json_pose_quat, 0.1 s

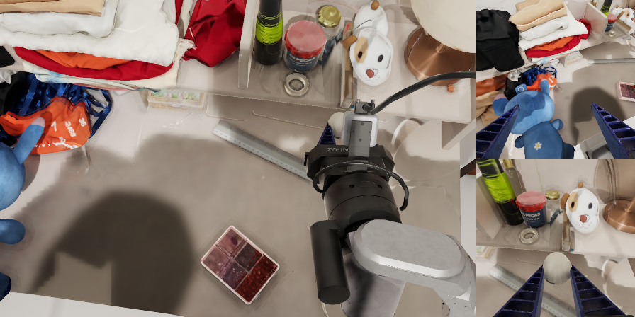R 469 -117 172, 88 11 -47, 13 -99 1, 35. L 247 421 343, 76 -30 -58, -36 -93 2, 103. Camera 150 2 882, 33 5 -94, 14 -99 0
{"right": {"position": [0.469, -0.117, 0.172], "rotation": [0.030, -0.855, -0.059, -0.514], "gripper": 0.035}, "left": {"position": [0.247, 0.421, 0.343], "rotation": [0.091, 0.874, -0.159, 0.450], "gripper": 0.103}}

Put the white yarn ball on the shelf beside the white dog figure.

{"right": {"position": [0.470, -0.151, 0.172], "rotation": [0.022, -0.847, -0.044, -0.529], "gripper": 0.029}}
